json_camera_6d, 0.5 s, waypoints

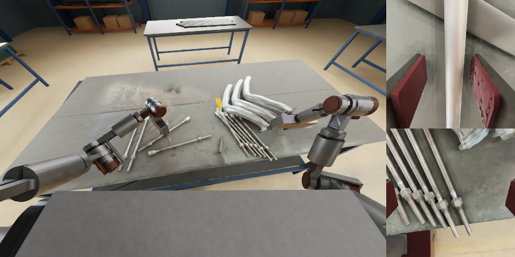R 469 -3 690, 2 25 97, 100 -2 -2, 84. L -218 39 903, 2 59 81, 65 60 -46, 34. Base. Head 0 54. Camera 766, -2 -59 -81
{"right": {"position": [0.469, -0.003, 0.690], "rotation": [-0.014, -0.968, 0.249, 1.000, -0.019, -0.019], "gripper": 0.084}, "left": {"position": [-0.218, 0.039, 0.903], "rotation": [0.757, -0.537, 0.373, 0.653, 0.604, -0.457], "gripper": 0.034}, "base": [0.000, 0.000, 0.000], "head": [0.000, 0.948]}

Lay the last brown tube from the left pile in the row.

{"right": {"position": [0.469, -0.004, 0.690], "rotation": [-0.012, -0.969, 0.246, 1.000, -0.017, -0.018], "gripper": 0.084}, "left": {"position": [-0.219, 0.041, 0.905], "rotation": [0.749, -0.540, 0.384, 0.663, 0.600, -0.449], "gripper": 0.000}, "base": [0.000, 0.000, 0.000], "head": [0.000, 0.945]}
